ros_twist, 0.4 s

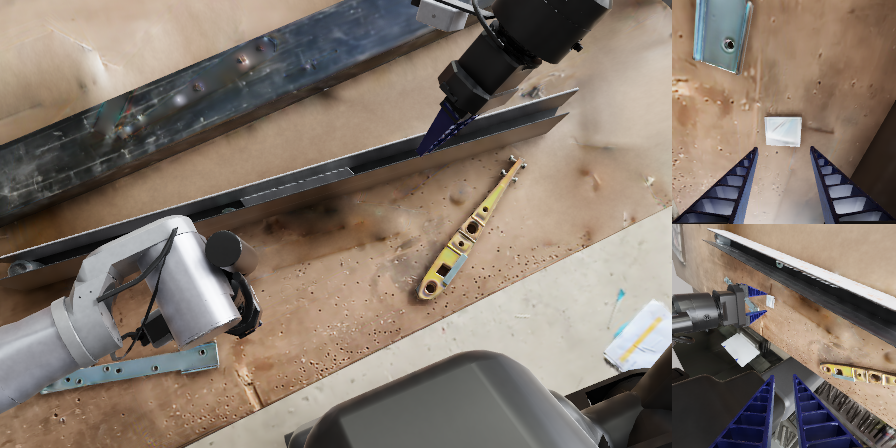R 347 -182 235, -18 68 -71, 18 -68 -71, 21. L 297 102 33, 0 0 -100, 99 13 0, 54. Camera 189 -1 891, 17 -7 -98, -38 -92 0

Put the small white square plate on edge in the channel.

right_twist: {linear: {x: 0.000, y: 0.000, z: 0.000}, angular: {x: 0.00, y: 0.00, z: 0.00}}
right_gripper: {position: 0.020}
left_twist: {linear: {x: -0.001, y: 0.003, z: -0.014}, angular: {x: 0.01, y: 0.00, z: -0.01}}
left_gripper: {position: 0.055}
